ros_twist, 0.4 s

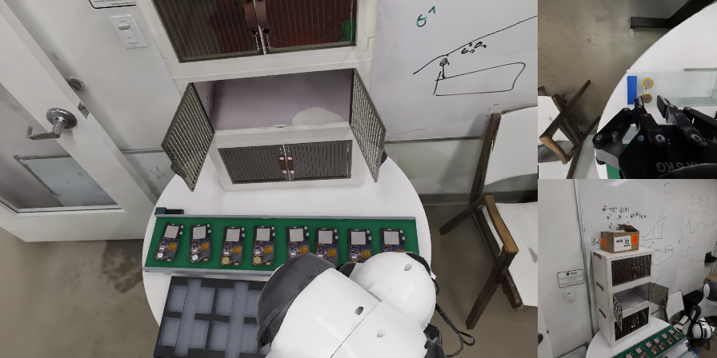R 437 -298 65, -1 0 -100, -6 100 0, 30. Camera 166 -185 1166, 50 20 -84, 14 -98 -15

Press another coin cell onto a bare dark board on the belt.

twist: {linear: {x: -0.002, y: -0.003, z: -0.026}, angular: {x: 0.00, y: 0.00, z: 0.00}}
gripper: {position: 0.030}
